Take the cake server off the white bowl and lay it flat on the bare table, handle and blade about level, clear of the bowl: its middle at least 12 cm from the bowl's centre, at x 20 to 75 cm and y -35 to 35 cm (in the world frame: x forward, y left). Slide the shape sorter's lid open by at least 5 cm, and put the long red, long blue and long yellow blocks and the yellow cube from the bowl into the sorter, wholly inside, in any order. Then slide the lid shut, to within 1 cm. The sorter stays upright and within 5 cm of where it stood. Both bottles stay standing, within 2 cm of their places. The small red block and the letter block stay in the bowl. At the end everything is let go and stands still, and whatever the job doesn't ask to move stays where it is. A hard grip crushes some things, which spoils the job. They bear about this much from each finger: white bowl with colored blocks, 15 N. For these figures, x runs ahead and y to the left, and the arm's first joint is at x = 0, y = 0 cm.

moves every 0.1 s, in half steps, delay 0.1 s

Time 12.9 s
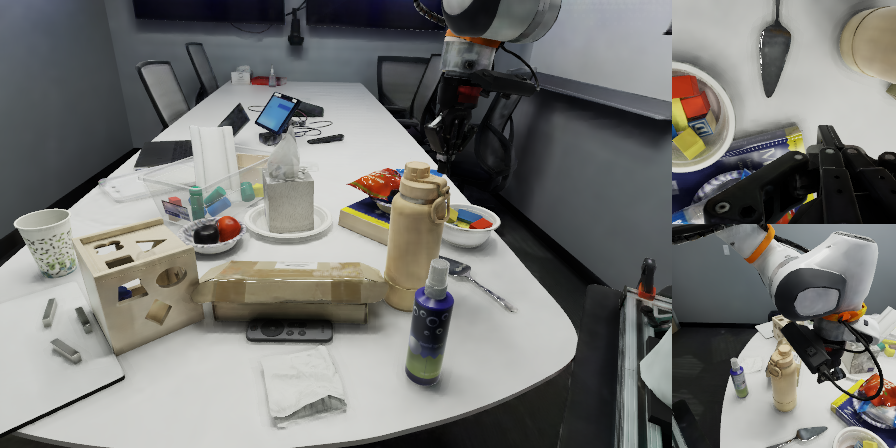C525 R551558434492599493419490442000e612435350

R324462494
R323472488
R325482478499502496500
R326488472499502494500
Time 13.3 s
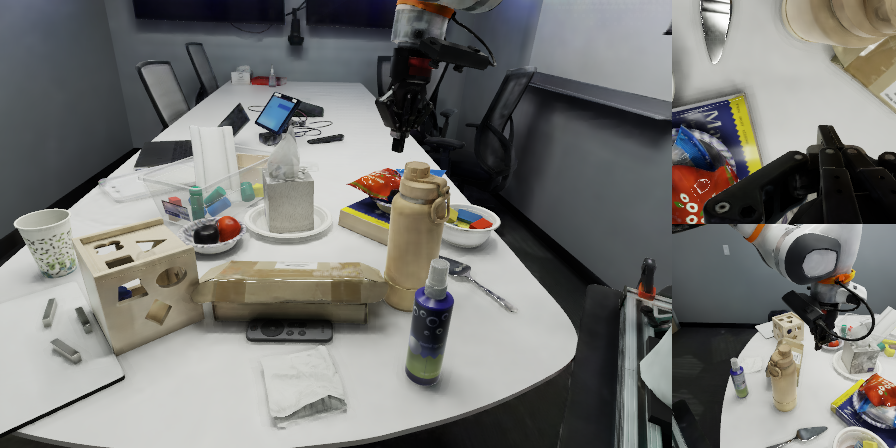C525 R527548430491599493420488441000e608436352

R329494467499502492500
R330500463501502492500
R331506459501502492500
R331510455501504492500
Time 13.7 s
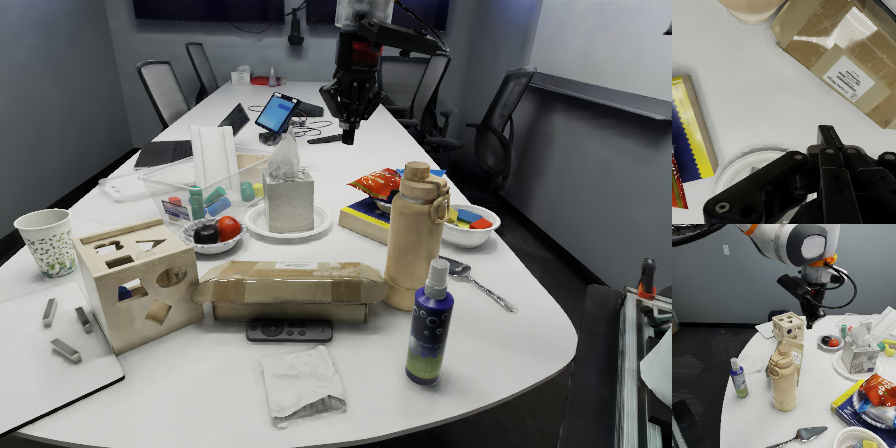C525 R504543421492599493420489441000e600439356

R331516449501504492500
R331520447501504494500
R330526442503502494500
R330530440503502494500
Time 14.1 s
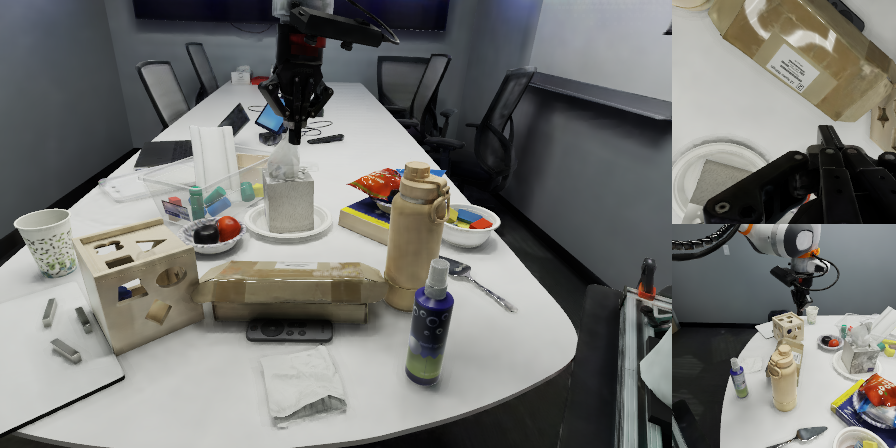C525 R482541409493600493421491440000e590443360

R333536437503502494500
R331542434503502494500
R333550433505502495500
R332556430505502495500
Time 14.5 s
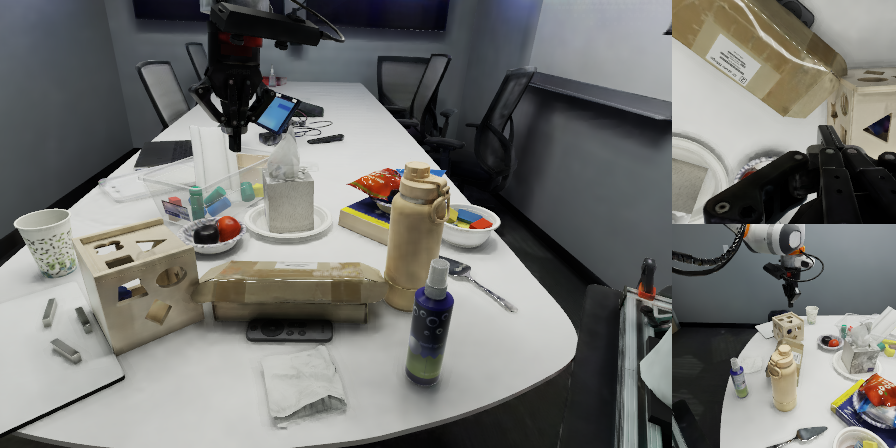C525 R460541396494600494422492438000e577451362

R334568429507502497500
R336578427508502499500
R353598436510500502500
R369612448512500502500
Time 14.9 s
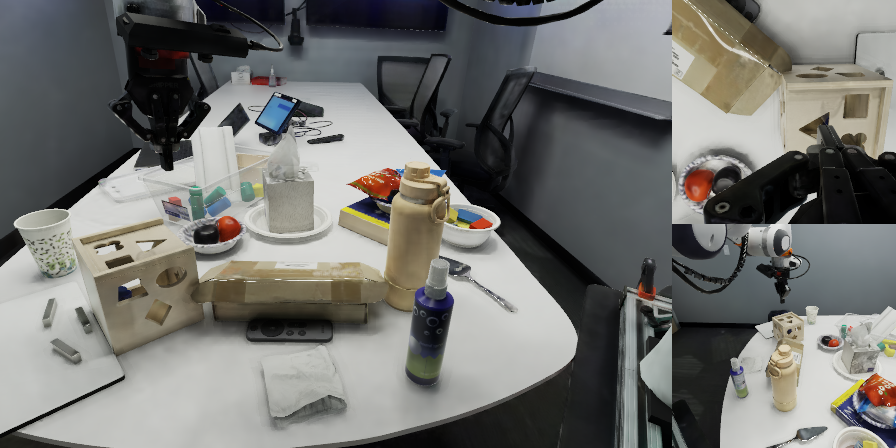C525 R440545382494600496423493436000e562464361

R402608470512500502500
R429598489512502502500
R452572505510504502500
R465550514508504503500
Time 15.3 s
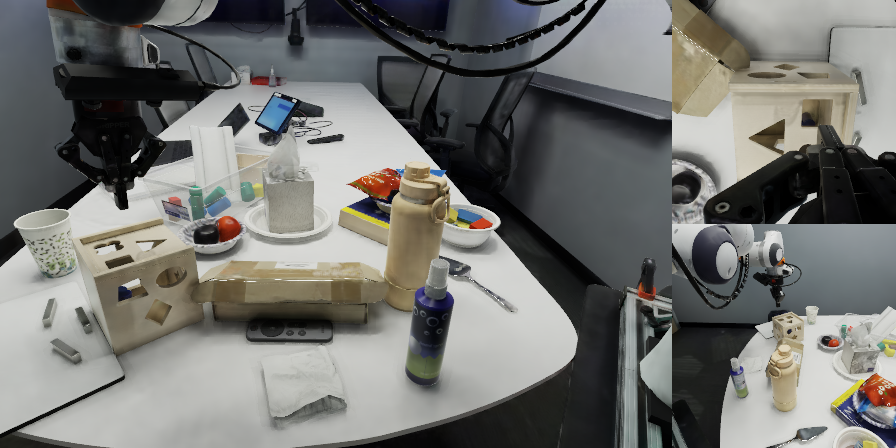C525 R428556374493600499425494434000e552476359

R473536515508504503500
R477532514506504501500
R480536511506504501500
R482540509506504501500
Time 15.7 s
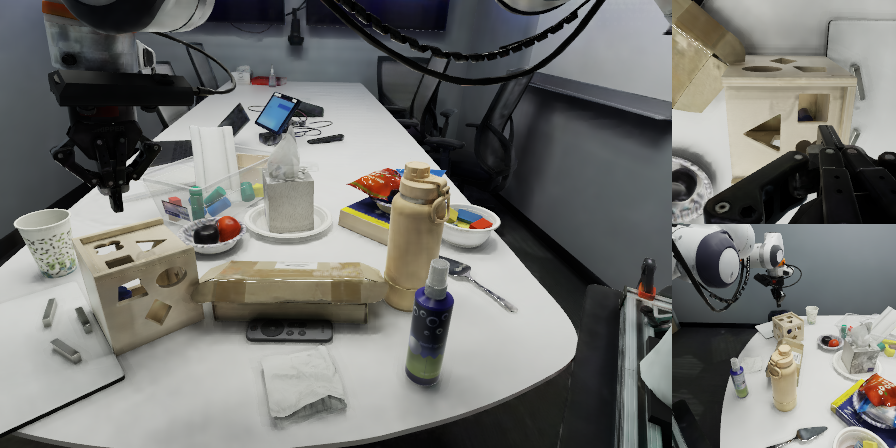C525 R426557375492600500425494434000e551478358

R487540506506504499500
R487530504
R489514502
R494500501
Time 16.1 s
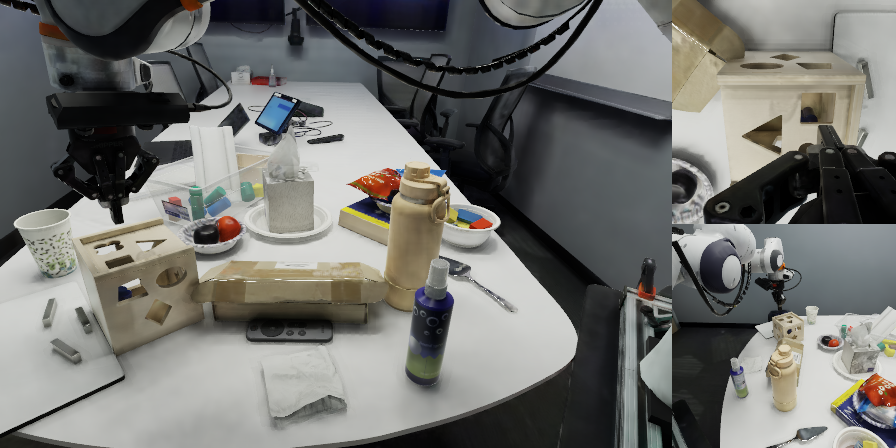C525 R425562376493600503424496435000e549482358

R500492502
R504492503
R506494501
R506498499
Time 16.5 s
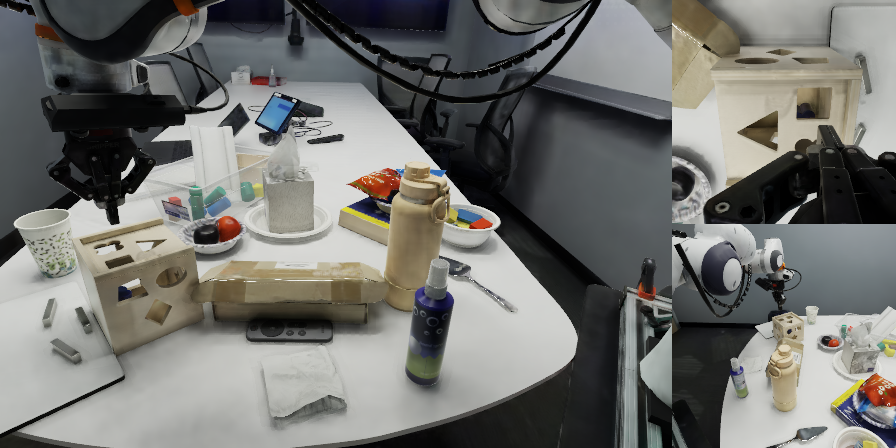C525 R423562376492600503424496435000e548483358

R508498499
R508498499
R508498499
R508498499
R508498499
R504512499498498500500
R501526496500498502500
R497552495
R493572495
R492586497
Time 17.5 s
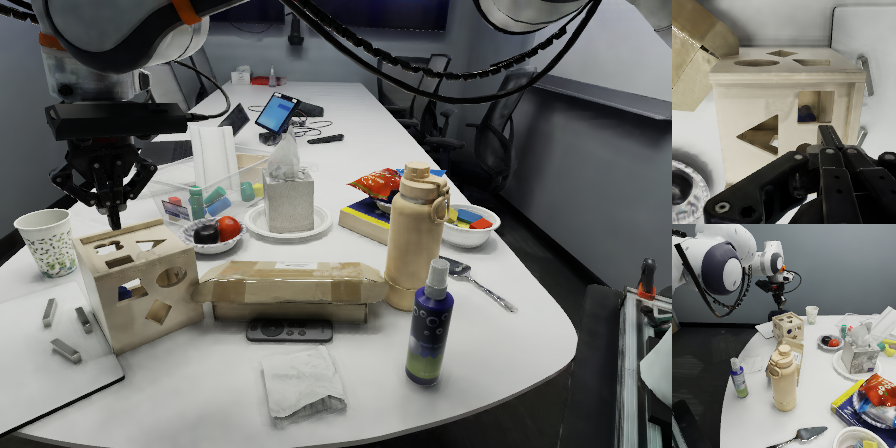C525 R424565376492600503424496435000e548483358

R492594499
R490586500
R490574500
R498548502
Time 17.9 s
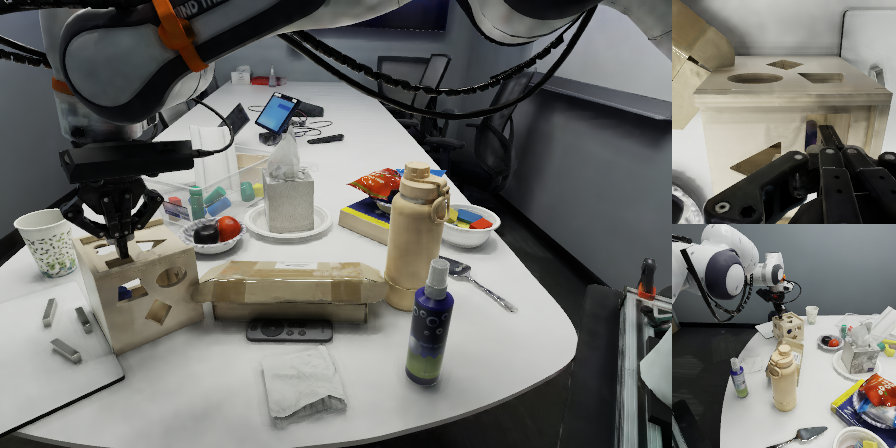C525 R424577376492600502424496435000e547486358

R508526501
R526512515
R543504530
R561498546
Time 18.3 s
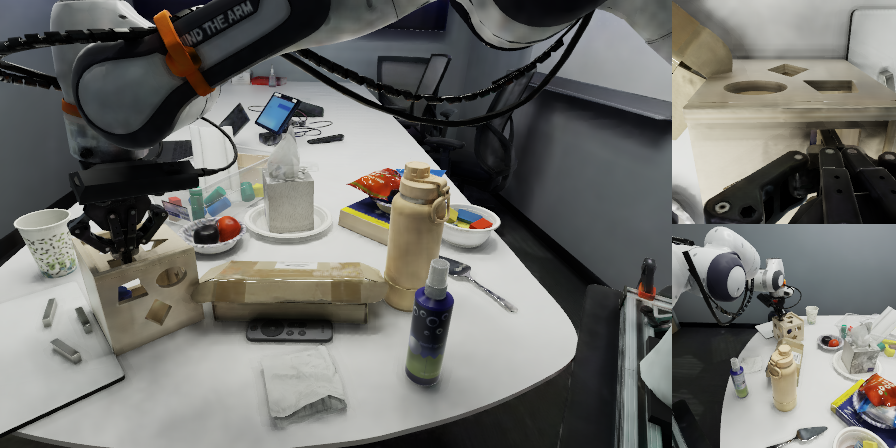C525 R425582377491600502424495435000e547486359

R571494554
R567494545
R557494531
R537480511500494500500
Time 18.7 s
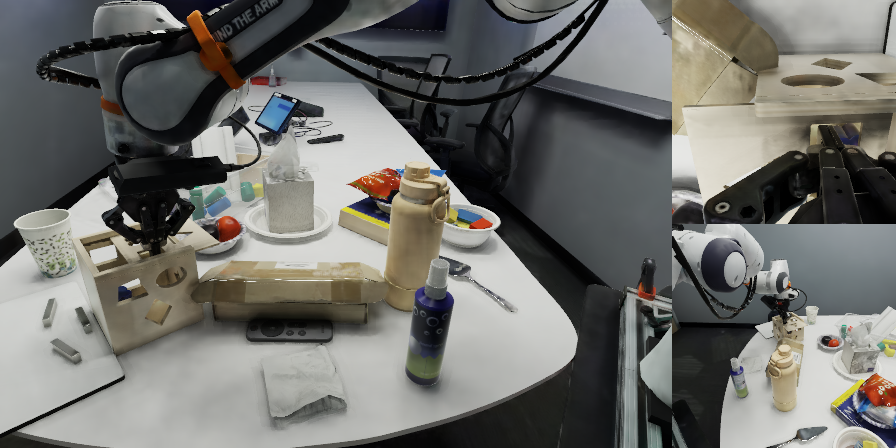C525 R433582385491600503423495437000e551480363

R519466495500492502500
R497442481500492502500
R484426475498494502500
R453440459498494500500
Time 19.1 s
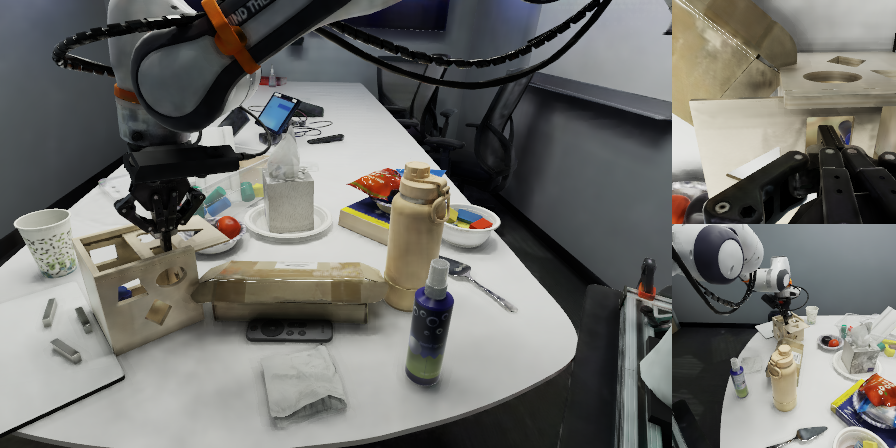C525 R435577387490599504423495436000e554475363

R425458444496494499500
R413496441496496499500
R408534448
R426574470
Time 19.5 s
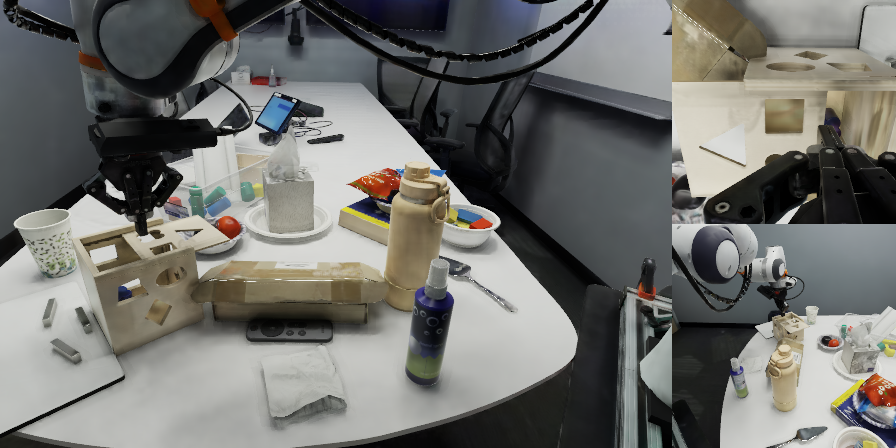C525 R429569380490599505425496434000e552477360

R445598492
R475584514
R495558528
R517526542
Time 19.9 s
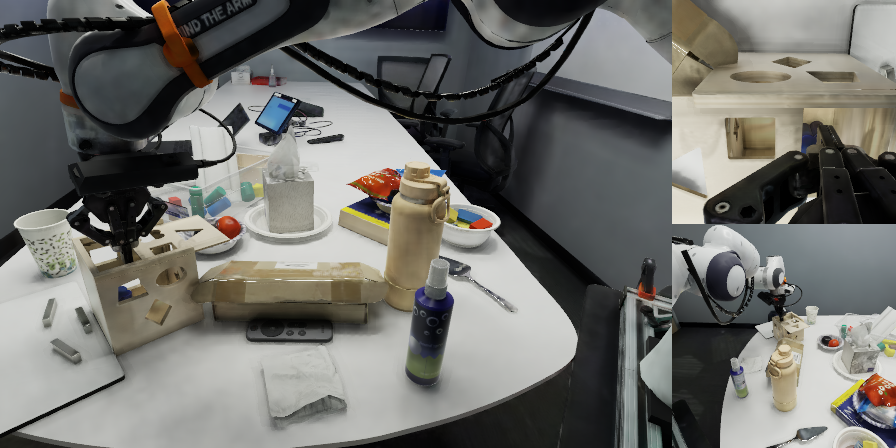C525 R424581378492600504425496434000e547487359

R535506551
R548500549
R554496540
R541494520
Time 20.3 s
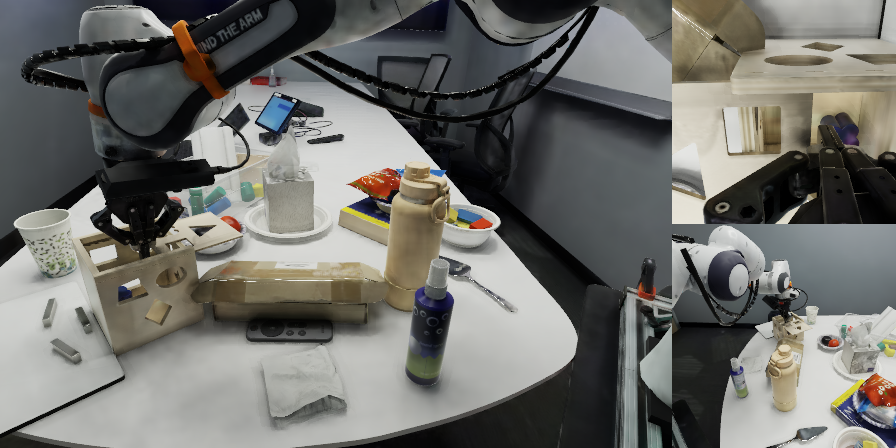C525 R428583386490599504423495436000e548486362

R528494501496494499500
R514496490496494499500
R508498487496494499500
R504500489496494501500
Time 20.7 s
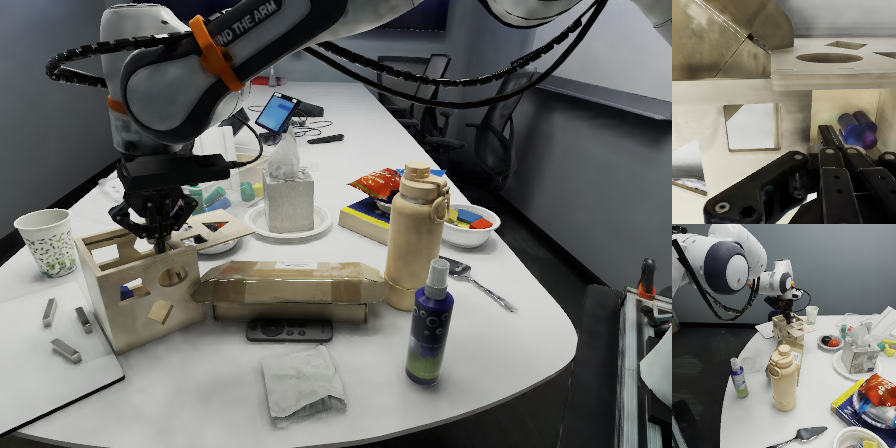C525 R432582389491599505423496436000e551482364

R504500489496496501500
R502500490
R499498494
R499498496
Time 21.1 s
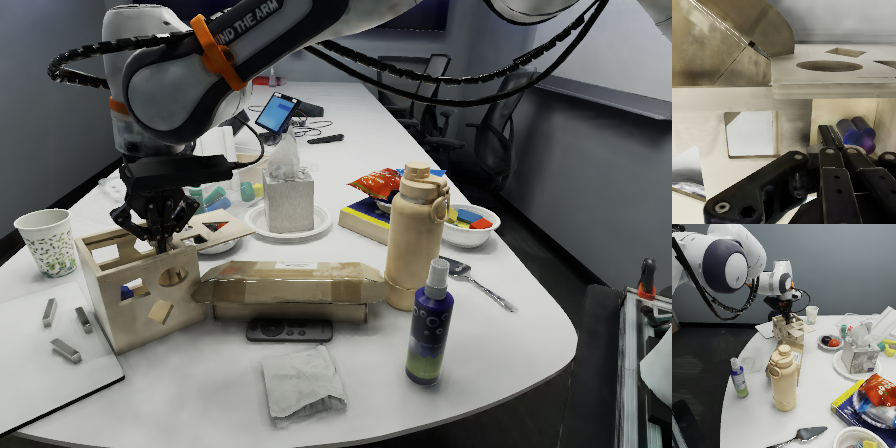C525 R432583388491600503424495435000e551481364

hold
hold
hold
hold
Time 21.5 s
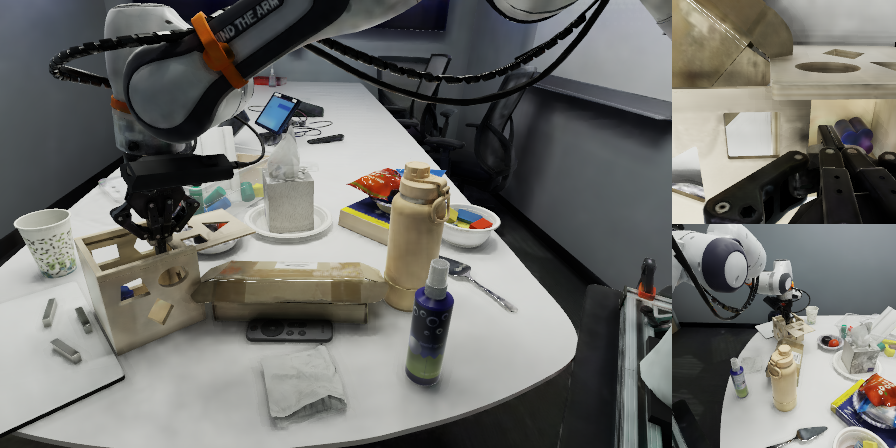C525 R432582388491600503425495435000e551480363

R491488494
R486474489
R484444489
R484418489
R495416495
R508424499501502494500
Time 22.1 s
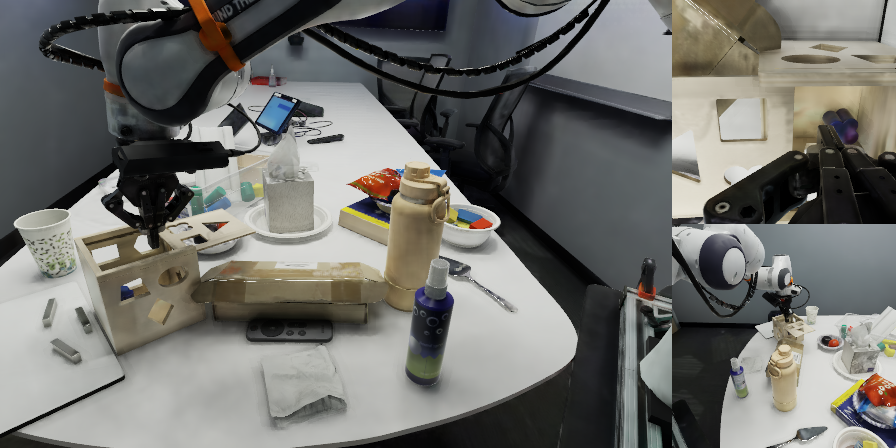C525 R430575387489599502425493434000e552478363

R542432516499508492500
R571436531500514490500
R611438551500522490540
R641436564500528490540
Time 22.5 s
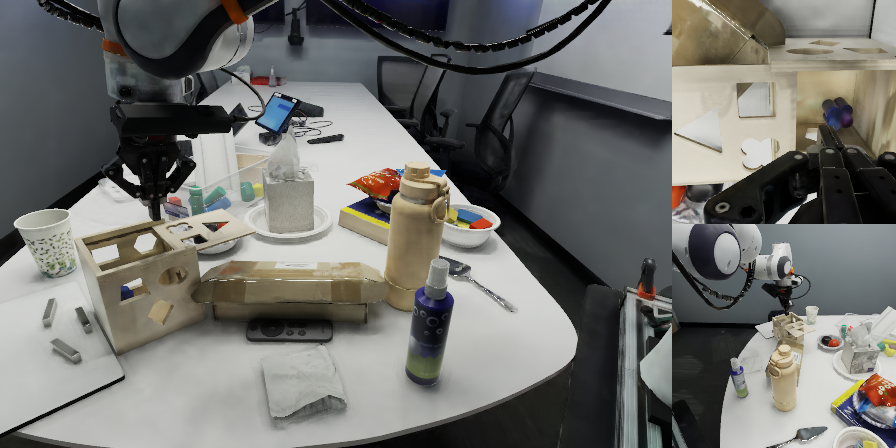C525 R434565389490599502423493436001e557471363

R662440568500534490540
R673444568500536490540
R675452565501536492540
R672460562501536494540
